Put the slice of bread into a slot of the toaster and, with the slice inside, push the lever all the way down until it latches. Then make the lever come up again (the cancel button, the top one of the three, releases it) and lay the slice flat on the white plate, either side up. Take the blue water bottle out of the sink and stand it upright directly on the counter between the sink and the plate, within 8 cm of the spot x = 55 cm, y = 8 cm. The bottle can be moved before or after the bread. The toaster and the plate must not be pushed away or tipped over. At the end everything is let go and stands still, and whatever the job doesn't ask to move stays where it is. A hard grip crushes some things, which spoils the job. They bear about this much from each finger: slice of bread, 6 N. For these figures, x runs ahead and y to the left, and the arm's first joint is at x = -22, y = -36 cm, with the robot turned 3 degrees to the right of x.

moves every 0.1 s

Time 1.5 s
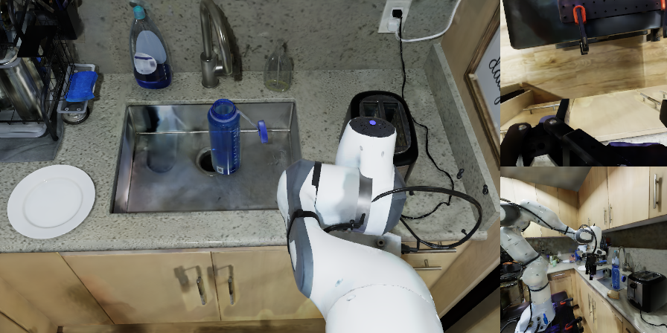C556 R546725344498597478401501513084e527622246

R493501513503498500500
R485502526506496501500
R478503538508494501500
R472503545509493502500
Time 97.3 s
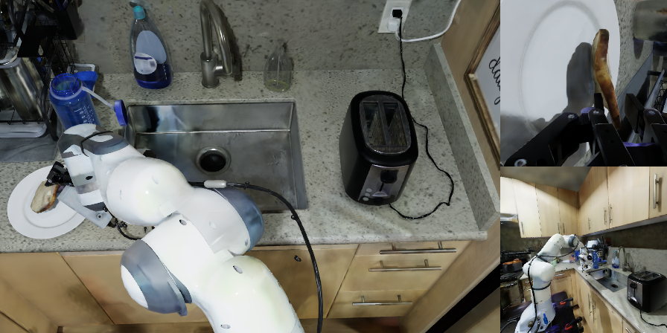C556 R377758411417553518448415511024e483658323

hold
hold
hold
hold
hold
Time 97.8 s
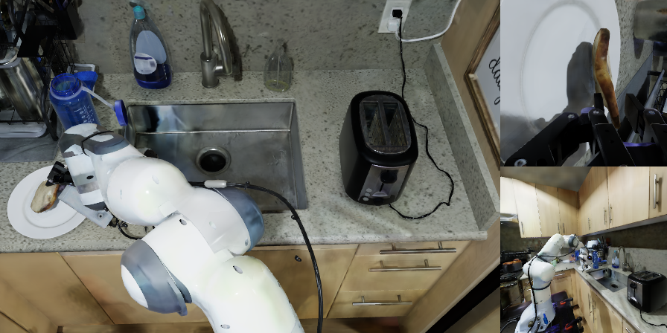C556 R377758411417553517448415511024e483658323

R503504500
R507508499
R511510498
R514510497
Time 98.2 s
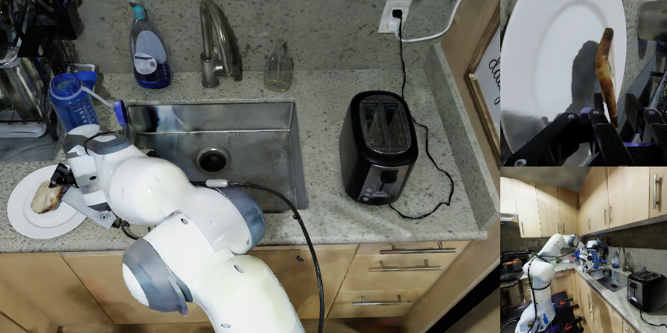C556 R378760411417553517448415510024e483658323

R517505496
R520499495
R523485494500502501517
R526472492500502501517
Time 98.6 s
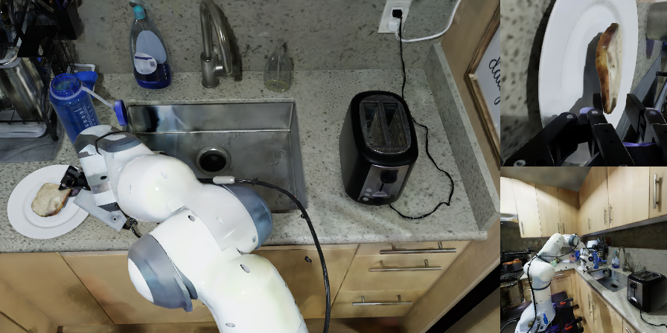C556 R384762410418554516447416510026e485656324

R529458490500502502536
R532449488500502502527
R534446487499501501540
R536446485499501501532
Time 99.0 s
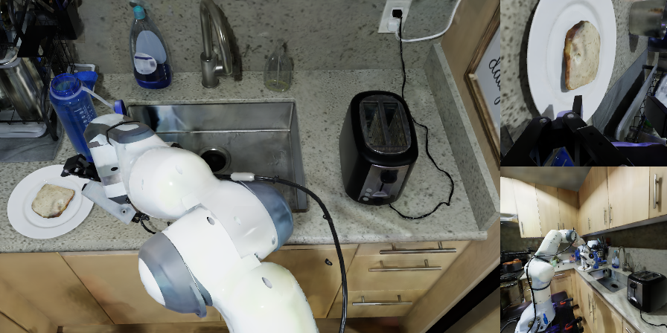C556 R393748409417553518448415509066e492646319

R526462487498501500523
R516478488498501500514
R507492491497501499505
R502500494
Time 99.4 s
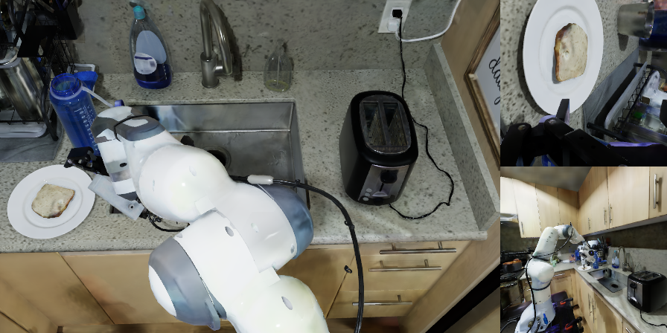C556 R399740407417553518448415509084e497639313

R499502497
R498501499
R498500500
R498499501
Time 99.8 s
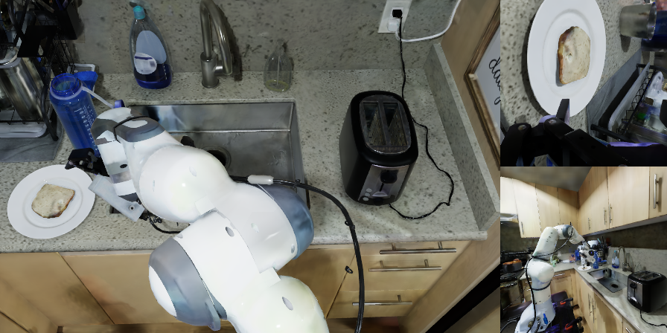C556 R399741406417553517448415511084e497639313

R498499501
R497499501
R498499501
R498499502
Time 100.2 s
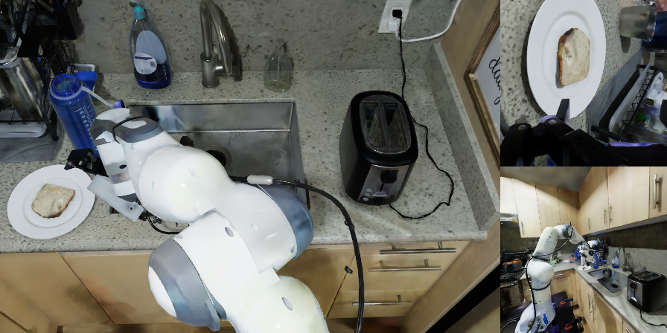C556 R399741406417554517448416512084e497639313

R499499502
R500499503
R500500502
hold
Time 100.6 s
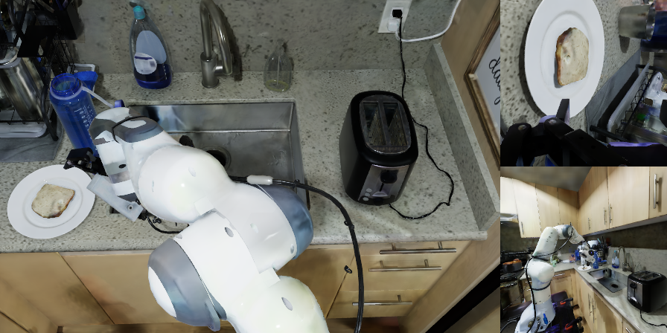C556 R399740406417553517448415511084e497639313

hold
hold
hold
hold
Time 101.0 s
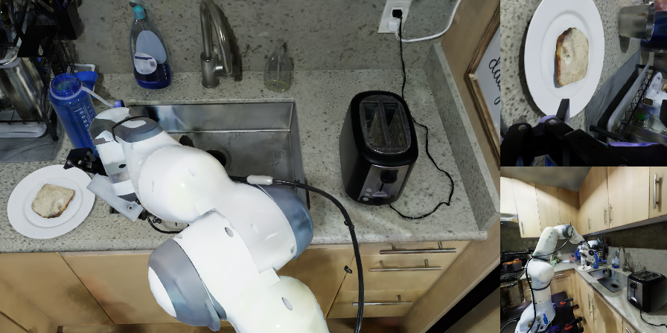C556 R399740406417553517448415511084e497639313

hold
hold
hold
hold
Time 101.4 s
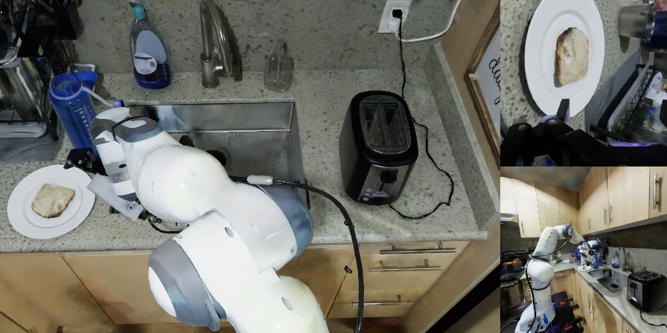C556 R399740406417553517448415511084e497639313

hold
hold
hold
hold
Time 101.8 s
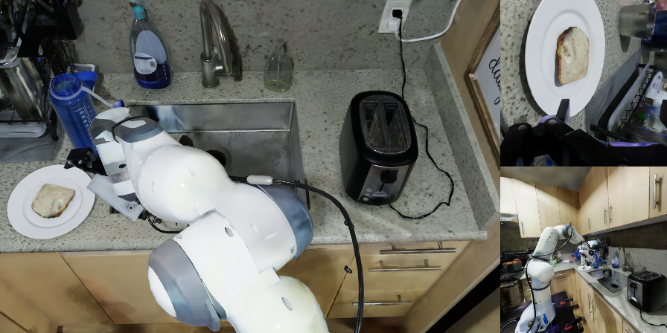C556 R399740406417554517448416511084e497639313

done
